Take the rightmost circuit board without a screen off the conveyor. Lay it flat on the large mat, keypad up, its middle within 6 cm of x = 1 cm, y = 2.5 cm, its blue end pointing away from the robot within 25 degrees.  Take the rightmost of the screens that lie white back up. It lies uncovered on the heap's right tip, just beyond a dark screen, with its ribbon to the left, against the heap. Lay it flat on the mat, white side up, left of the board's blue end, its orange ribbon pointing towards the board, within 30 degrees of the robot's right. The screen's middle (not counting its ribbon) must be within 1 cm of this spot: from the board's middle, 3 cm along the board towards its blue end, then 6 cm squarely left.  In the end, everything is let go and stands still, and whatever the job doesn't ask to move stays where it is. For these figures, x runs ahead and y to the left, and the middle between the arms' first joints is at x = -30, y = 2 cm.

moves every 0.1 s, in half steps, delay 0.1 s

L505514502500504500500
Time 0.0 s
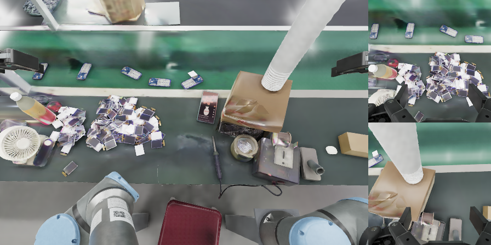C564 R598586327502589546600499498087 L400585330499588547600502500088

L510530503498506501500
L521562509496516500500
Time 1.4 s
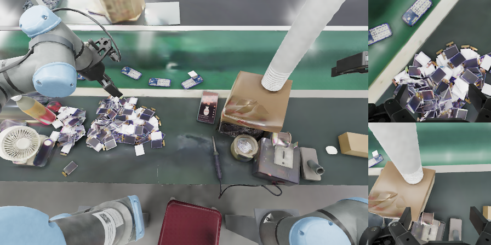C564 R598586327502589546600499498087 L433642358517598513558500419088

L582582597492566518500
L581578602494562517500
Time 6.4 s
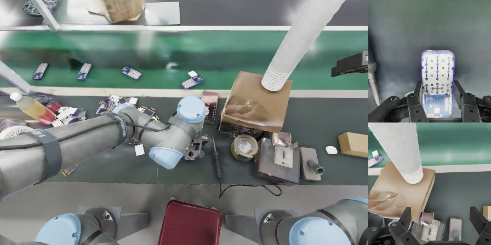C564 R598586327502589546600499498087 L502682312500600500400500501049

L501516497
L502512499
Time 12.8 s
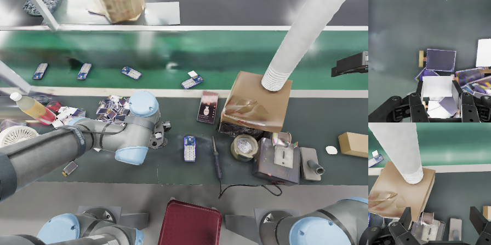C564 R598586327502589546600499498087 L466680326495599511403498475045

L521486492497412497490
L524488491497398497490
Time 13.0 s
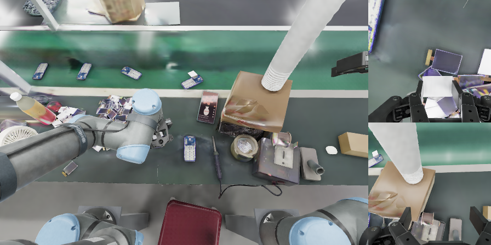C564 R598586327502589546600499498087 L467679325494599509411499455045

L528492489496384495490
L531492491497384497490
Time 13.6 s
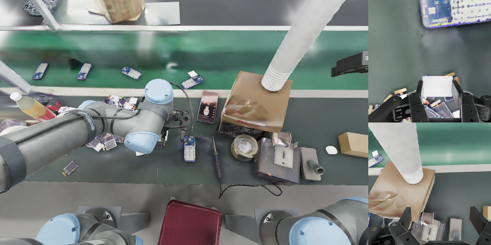C564 R598586327502589546600499498087 L475677323493600499498499400045

L530502489502382495490
L531504491502382495490
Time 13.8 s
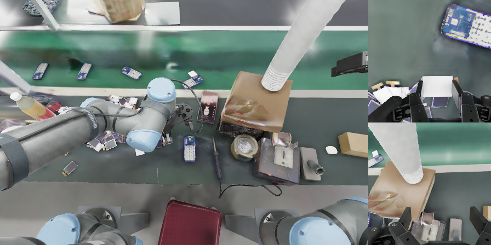C564 R598586327502589546600499498087 L478677322495600497535499406045

L531508491505382496490
L531510491505380496490
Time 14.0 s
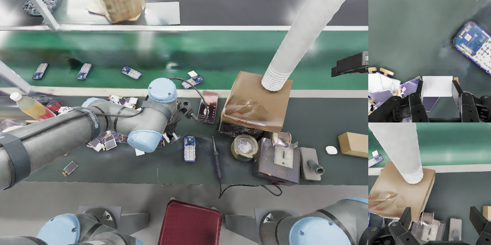C564 R598586327502589546600499498087 L480677321498600497567499426045

L526518490504392499490
L522524492502402499490
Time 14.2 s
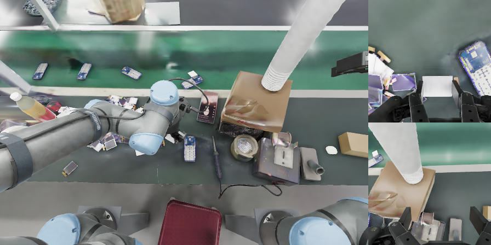C564 R598586327502589546600499498087 L483678321500600499589500455045

L517532494502432499490
L511536496502454499490
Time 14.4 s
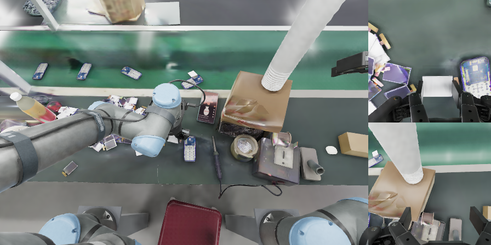C564 R598586327502589546600499498087 L485680320500600499599500483045

L505532496500480500490
L503524497500490500490
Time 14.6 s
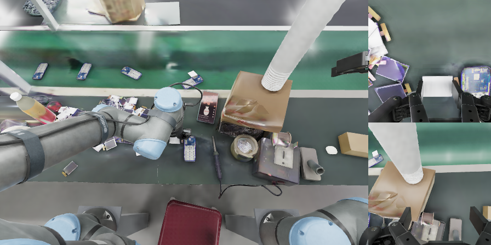C564 R598586327502589546600499498087 L486683320500600500600500495045

L499516498
L499512498
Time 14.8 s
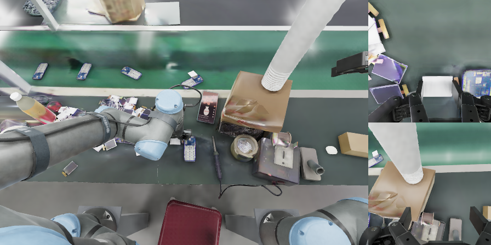C564 R598586327502589546600499498087 L486685320500600500600500498045

L499506498498500501514
L499504498498500501508
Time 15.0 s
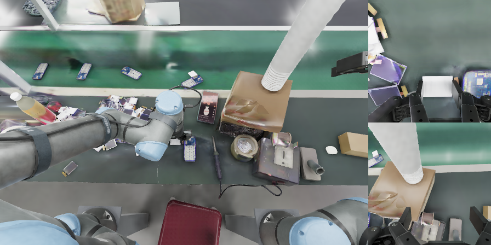C564 R598586327502589546600499498087 L486686320500600500600500498045

L499502498500500500508
hold
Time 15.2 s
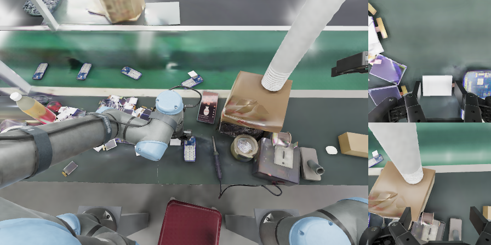C564 R598586327502589546600499498087 L486686320500600500600500498053

hold
hold
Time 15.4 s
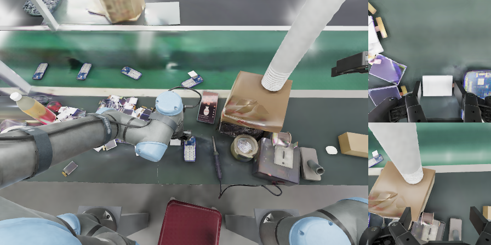C564 R598586327502589546600499498087 L486686320500600500600500498052

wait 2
L500486500
L500474500
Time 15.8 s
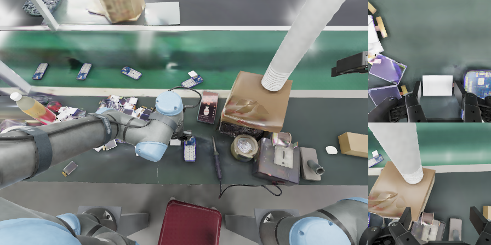C564 R598586327502589546600499498087 L486686320500600500600500498052

L500444500
L501424502
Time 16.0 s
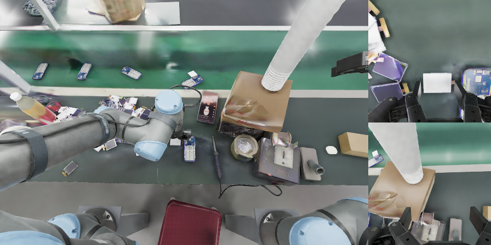C564 R598586327502589546600499498087 L486683319500600500600500498052

L501408502
L500410500
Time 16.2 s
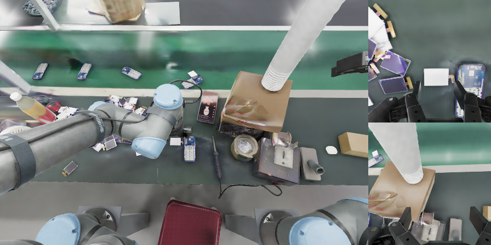C564 R598586327502589546600499498087 L486676320500600500600500498052

L500432500
L500452500
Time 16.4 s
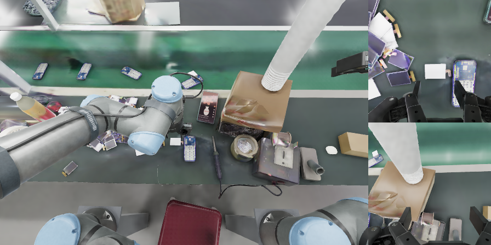C564 R598586327502589546600499498087 L486668320500600500600500498052

L500480500
L500490500
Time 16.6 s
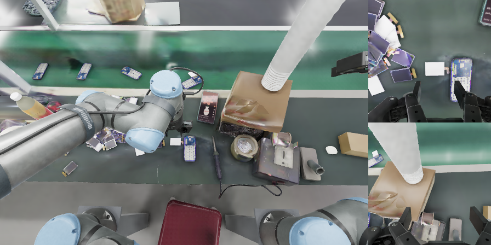C564 R598586327502589546600499498087 L486664320500600500600500498052

hold
hold
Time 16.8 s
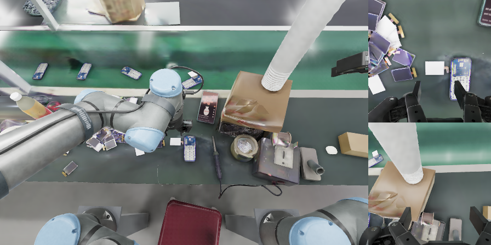C564 R598586327502589546600499498087 L486664320500600500600500498052

hold
hold
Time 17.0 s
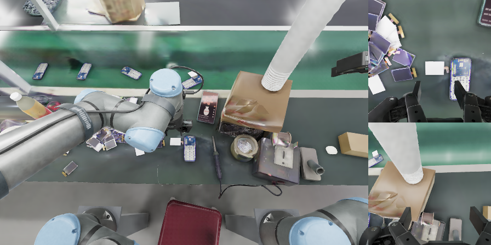C564 R598586327502589546600499498087 L486664320500600500600500498052

hold
hold
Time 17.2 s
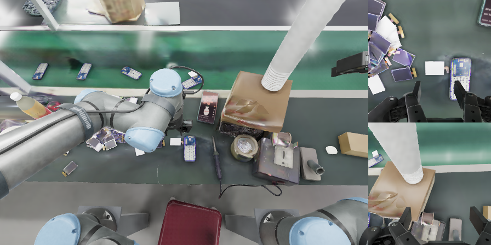C564 R598586327502589546600499498087 L486664320500600500600500498052

hold
hold
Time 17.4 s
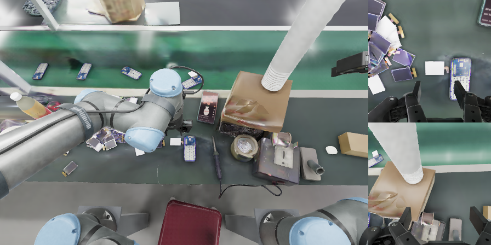C564 R598586327502589546600499498087 L486664320500600500600500498052

hold
hold
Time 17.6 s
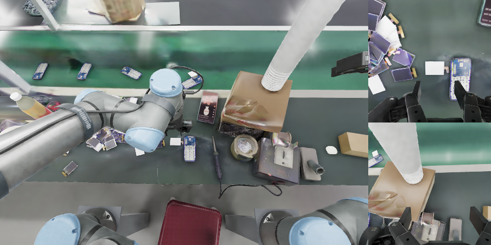C564 R598586327502589546600499498087 L486664320500600500600500498052

hold
hold
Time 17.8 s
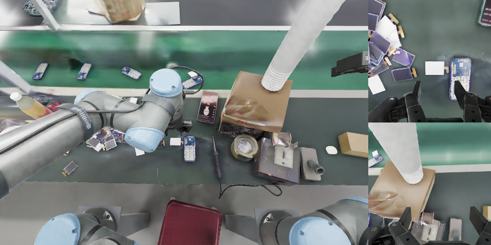C564 R598586327502589546600499498087 L486664320500600500600500498052

done
